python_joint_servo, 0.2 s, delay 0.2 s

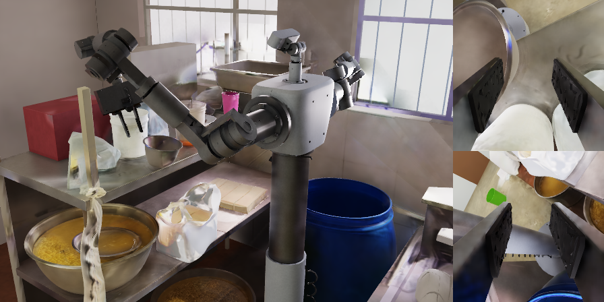R joints -22 12 -21 -117 142 31 -49, 255 -318 330, 6 82 -57, 57 -49 -66, 30. L joints -53 63 58 -78 28 -95 3, 434 355 599, -29 -8 -95, 38 90 -19, 40. Camera -756 1446 1102, 55 -76 -34, -81 -59 0
right.servo_j([-0.389, 0.217, -0.372, -2.035, 2.484, 0.533, -0.853])
right.gripper.move(0.030)
left.servo_j([-0.924, 1.106, 1.016, -1.354, 0.496, -1.651, 0.051])
left.gripper.move(0.040)

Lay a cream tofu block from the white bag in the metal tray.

right.servo_j([-0.774, 0.221, -0.149, -2.014, 2.476, 0.438, -1.261])
left.servo_j([-0.924, 1.096, 1.016, -1.372, 0.500, -1.640, 0.049])
